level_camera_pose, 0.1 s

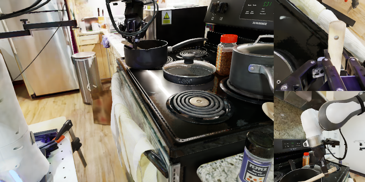R -30 153 728, -13 94 -33, -83 8 55, 24. Camera 333, -3 44 90, 100 7 0
R493538432487594467417508555024

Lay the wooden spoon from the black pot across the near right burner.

R493538432486594468417507555000
